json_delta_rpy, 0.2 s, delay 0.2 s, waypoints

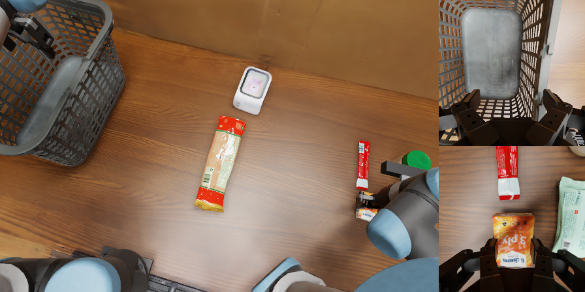R 350 -346 46, 0 0 -100, 0 -100 0, 40. L 409 500 346, -1 0 -100, 0 -100 0, 85. Camera 141 24 820, 33 9 -94, 26 -97 0

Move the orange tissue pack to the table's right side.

{"right": {"position": {"x": -1.1, "y": 1.5, "z": -21.9}, "rotation": {"roll": 0.2, "pitch": 0.3, "yaw": 0.2}, "grip": 0.00}, "left": {"position": {"x": -0.1, "y": 0.2, "z": 0.0}}}
